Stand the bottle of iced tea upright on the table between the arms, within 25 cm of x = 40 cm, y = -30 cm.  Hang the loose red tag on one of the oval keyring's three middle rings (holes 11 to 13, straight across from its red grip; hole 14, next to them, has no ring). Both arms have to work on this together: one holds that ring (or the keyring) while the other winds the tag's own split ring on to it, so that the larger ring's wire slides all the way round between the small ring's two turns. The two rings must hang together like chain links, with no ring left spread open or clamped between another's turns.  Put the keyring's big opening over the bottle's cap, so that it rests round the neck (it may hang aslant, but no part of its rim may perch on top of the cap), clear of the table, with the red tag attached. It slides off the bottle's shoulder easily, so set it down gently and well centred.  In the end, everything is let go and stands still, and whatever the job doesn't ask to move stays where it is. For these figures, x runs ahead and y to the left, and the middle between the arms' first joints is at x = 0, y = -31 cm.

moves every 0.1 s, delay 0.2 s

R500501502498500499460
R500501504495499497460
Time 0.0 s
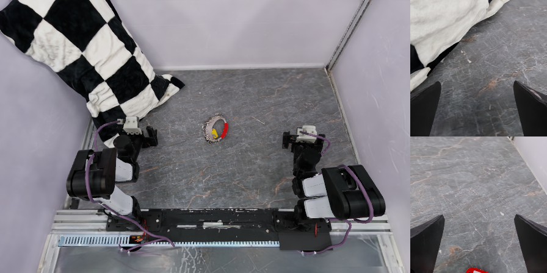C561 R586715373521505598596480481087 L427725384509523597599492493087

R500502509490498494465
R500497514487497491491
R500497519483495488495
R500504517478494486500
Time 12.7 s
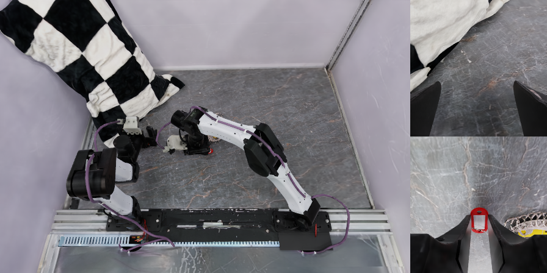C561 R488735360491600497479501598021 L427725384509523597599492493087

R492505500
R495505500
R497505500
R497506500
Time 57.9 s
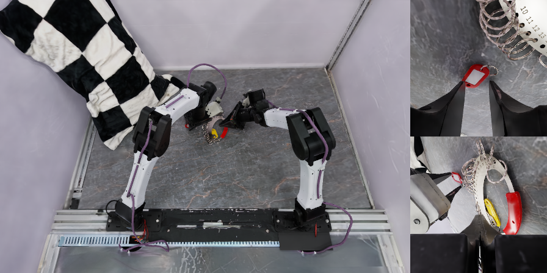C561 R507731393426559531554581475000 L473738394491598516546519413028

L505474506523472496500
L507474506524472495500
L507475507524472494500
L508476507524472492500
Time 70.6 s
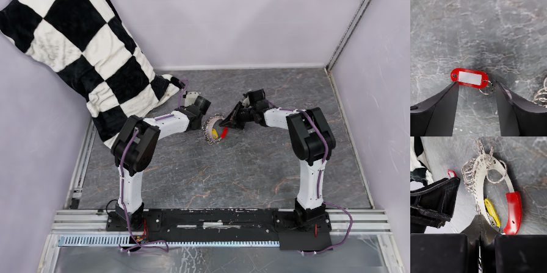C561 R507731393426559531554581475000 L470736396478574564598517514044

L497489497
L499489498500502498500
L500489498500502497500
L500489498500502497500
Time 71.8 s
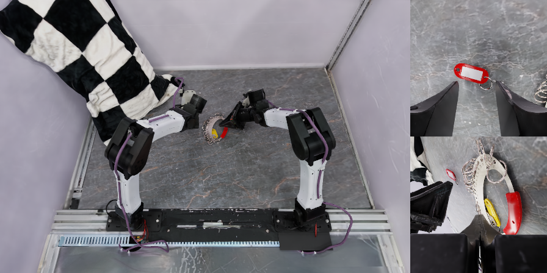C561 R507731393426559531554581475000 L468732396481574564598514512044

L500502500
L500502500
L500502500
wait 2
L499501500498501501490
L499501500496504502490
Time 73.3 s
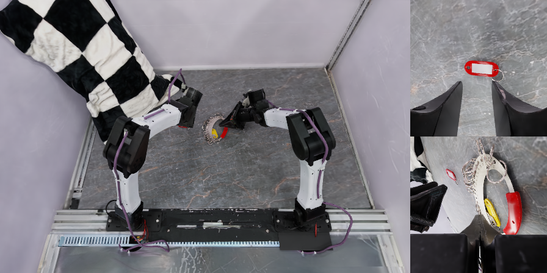C561 R507731393426559531554581475000 L465730395488583555597523488034

L498500498484527504500
L498500498485527503500
L498500498485528501500
L498501497486528500500
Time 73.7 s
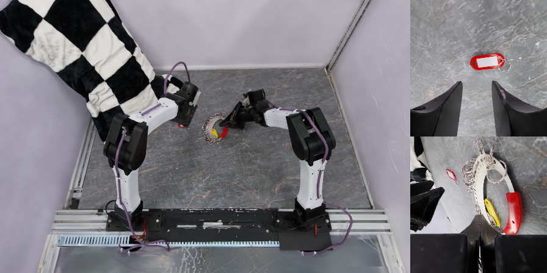C561 R507731393426559531554581475000 L463729395495589545590524463034

L499501497486529499500
L500501498487529498500
L502501498488530496500
L502502497489530495500
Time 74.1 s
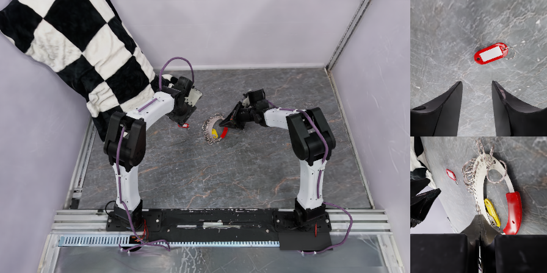C561 R507731393426559531554581475000 L461728395503594534578519440034

L502502497489530493500
L503502498490530492500
L505503499491530490500
L506503498492530489500
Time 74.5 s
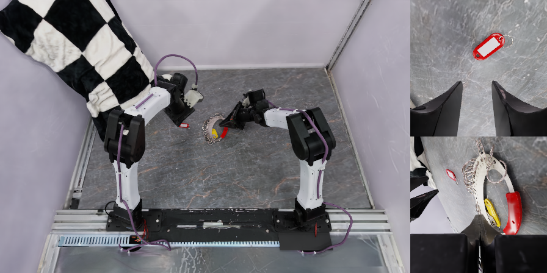C561 R507731393426559531554581475000 L460728395513597523561510421034

L507504497493530488500
L508504498494530486500
L509504498495529485500
L510503499496529483500
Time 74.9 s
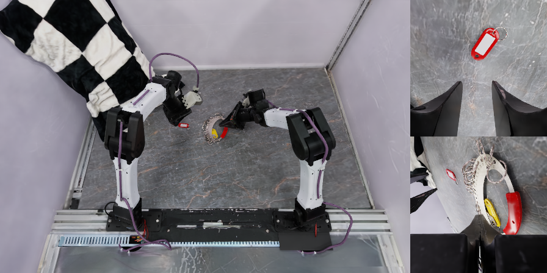C561 R507731393426559531554581475000 L459729395524596512539502408034

L511503499498528482500
L512503499499527481500
L512503498500526480500
L513503499500524480500
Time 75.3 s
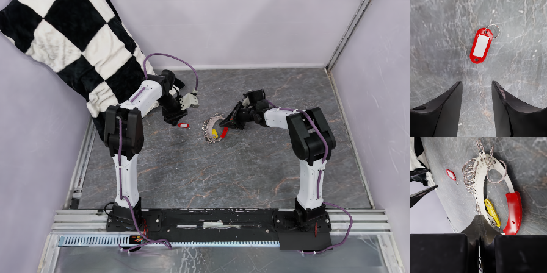C561 R507731393426559531554581475000 L458730396537593502515497401034

L513501499500520482500
L513500499500516484500
L513498497499511487500
L512497496499507490500
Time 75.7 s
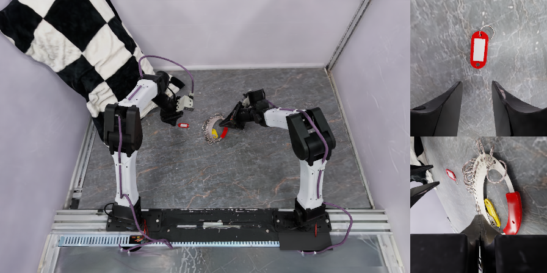C561 R507731393426559531554581475000 L459732397548587495494498400034

L510497497498504492500
L509498497497502493500
L508498496497501494500
L508498497497500494500
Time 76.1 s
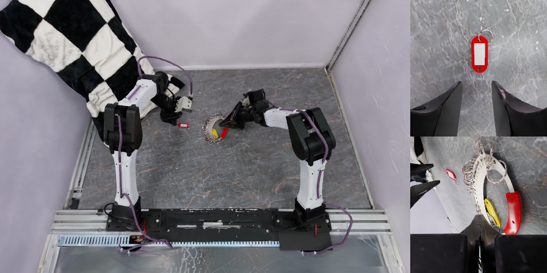C561 R507731393426559531554581475000 L460732398552585494487500401034

L506499497497500495500
L504499498498500496500
L502500499
hold
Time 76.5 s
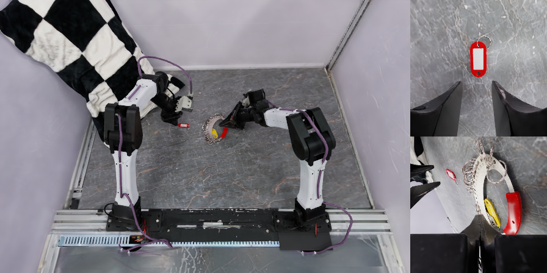C561 R507731393426559531554581475000 L462731397555583492487499401034

hold
hold
hold
hold
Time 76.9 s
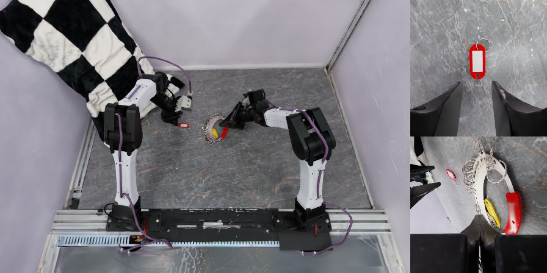C561 R507731393426559531554581475000 L462731397557582491487499401034

L503504499
L506508499
L506508498
L507510497
L508513497
L509514496
L510514497
L508512497
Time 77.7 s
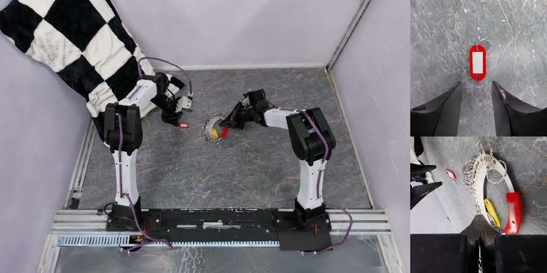C561 R507731393426559531554581475000 L462732397557582492487499401034

L508512498
L507512497
L507511497
L506510497
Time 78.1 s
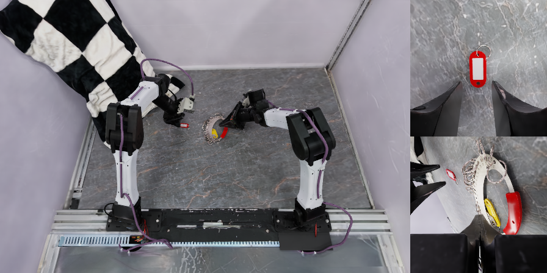C561 R507731393426559531554581475000 L464734397557582492486499401034

L505508498
L504507498
L503507497
L503507497
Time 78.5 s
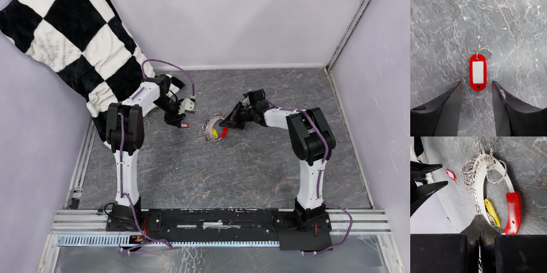C561 R507731393426559531554581475000 L465735397557582492487499401034

L503506497
L502504499
hold
hold
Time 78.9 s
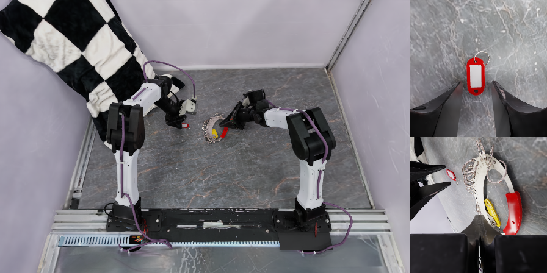C561 R507731393426559531554581475000 L466736396557582491487498401034

L498501500
L498501499
L498501499
L498500500
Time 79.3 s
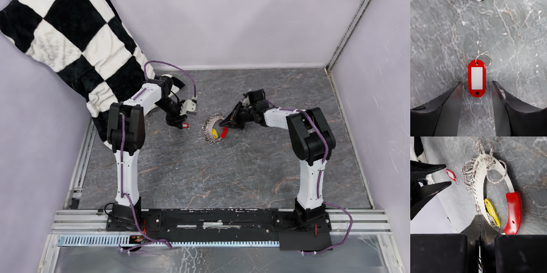C561 R507731393426559531554581475000 L466737396557582492487499401034

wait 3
L498499501
L499500501
L499501501
L500502501
L500503502
L500503502
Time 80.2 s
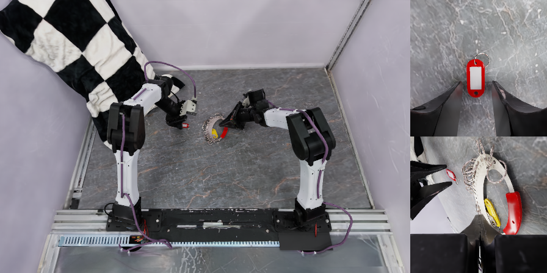C561 R507731393426559531554581475000 L466737396557582491487498401034

L500502502
L500501502
L500501502
L500502502
L501501502
L501501502
L501501502
L500501502
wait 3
L500501500500499500494
L500501500500499500494
L500501500499499501489
L499501498499500501489
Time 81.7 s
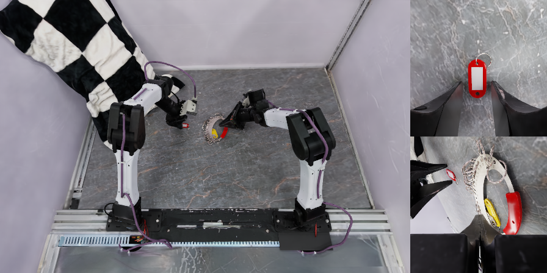C561 R507731393426559531554581475000 L466737396557582492487499401031

L499501497498500501489
L498501497498500501489
L499501497498500501489
L499501497498500501494
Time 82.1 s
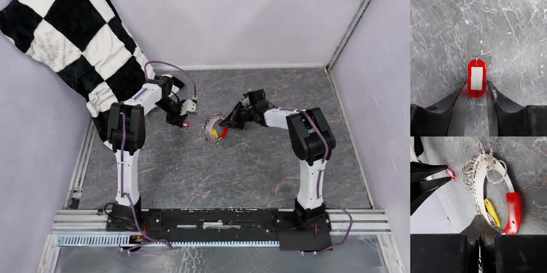C561 R507731393426559531554581475000 L466737397557582492487500401021

L499501497499500501494
L498501497499500501494
L499501497499500500504
L499501497
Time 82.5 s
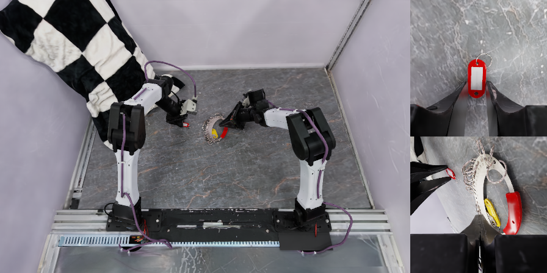C561 R507731393426559531554581475000 L466737397557582492487499401021

L499501498
L499501498
L499501498
L500501498
L500501498
L500501498
L499501498
L499501498
L500501498
L500501498
R497500501 L500498498
R494500502 L500496498
R488500504500499500500 L501491498499497500500
R482500507 L503487498499495500500
R474501509500498500500 L507483500500490500500
R470503507499497500500 L510480501500484500500
R470504507 L515477503501479500500
R472505506498498499500 L520475507503476500500
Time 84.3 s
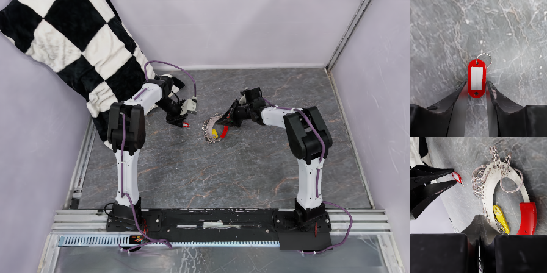C561 R502729395425558531553582477000 L466737396557582493492497400021

R481505504 L518475512506481499500
R483506504 L518473517508482498500
R485507503 L516471520509483497500
R484508504499500498500 L515470521510484496500
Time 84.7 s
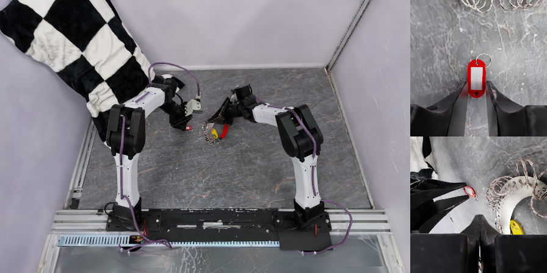C561 R494730397423557529553582479000 L469737392554584497510491401021

R484508503 L515470521511487496500
R486508502 L514469522512490496500
R488507502 L513469522512492496500
R489507502499499498500 L512468522512494496500
